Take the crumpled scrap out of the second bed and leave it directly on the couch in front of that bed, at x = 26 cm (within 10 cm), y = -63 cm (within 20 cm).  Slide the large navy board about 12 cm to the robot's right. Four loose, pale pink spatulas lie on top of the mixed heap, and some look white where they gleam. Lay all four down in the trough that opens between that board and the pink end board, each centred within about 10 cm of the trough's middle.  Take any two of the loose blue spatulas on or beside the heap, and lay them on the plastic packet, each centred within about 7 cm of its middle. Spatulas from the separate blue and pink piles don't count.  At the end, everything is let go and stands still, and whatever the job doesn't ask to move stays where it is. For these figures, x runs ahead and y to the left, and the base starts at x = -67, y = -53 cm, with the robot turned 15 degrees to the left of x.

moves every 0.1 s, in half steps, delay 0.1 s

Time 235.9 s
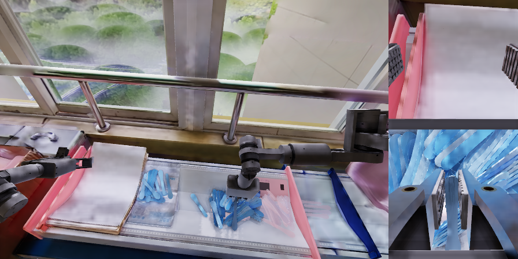C544 R546679338510597522599494484011e610585326 L395649363502569572600501496082e360621245 E500543

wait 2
R496502504
R494502506
R494502506
R496502502
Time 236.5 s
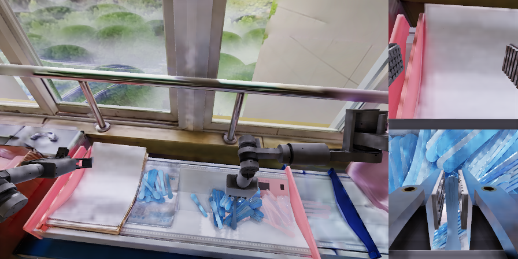C544 R546679339510597522598494484011e609585326 L395649363502569572600501496082e360621245 E500543

hold
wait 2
R500502500500500500508
R500502500500500500508
R502500500500500500506
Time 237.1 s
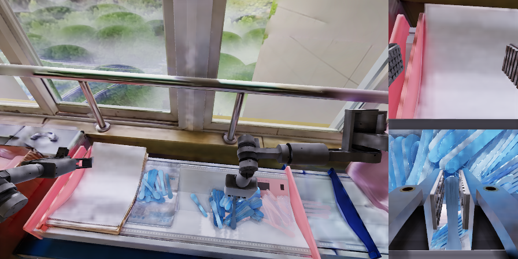C544 R546679339510597522598494484015e609585326 L395649363502569572600501496082e360621245 E500543

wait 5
R500500500
R500498500
R510456488
R521414475
R535426473500498502500
